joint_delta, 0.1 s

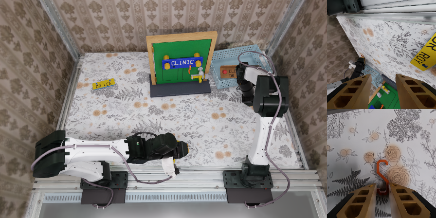R joints -3 127 88 -55 30 98, 387 -410 13, -9 -50 -86, -98 18 0, 17. L joints -79 71 38 -11 -9 108, 100 -25 125, 29 -65 -70, 13 75 -65, 38. Camera -181 22 950, 49 3 -87, 0 -100 -3

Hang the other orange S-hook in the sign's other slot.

R497467520451479504483 L503527514535484455486
